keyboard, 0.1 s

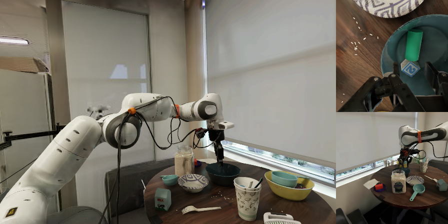R 248 304 800, 8 99 -7, 14 6 99, 42. Camera 416, 0 5 100, 100 4 0

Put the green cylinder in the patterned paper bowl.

> a1 f2 w4 x1
